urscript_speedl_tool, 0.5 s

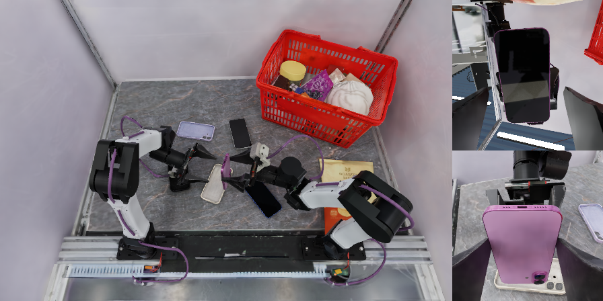R -19 785 372, -96 -8 28, 27 4 96, 72. L -88 836 394, 87 42 -25, 28 -2 96, 81. Camera 968, -3 87 49, 100 3 0

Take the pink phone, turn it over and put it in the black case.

speedl(in_tool([-0.001, 0.000, 0.001, 0.02, -0.01, 0.00]), a=5) # right
rq_move(70) # right
speedl(in_tool([0.001, 0.000, 0.000, 0.00, 0.01, 0.00]), a=5) # left
rq_move(1) # left
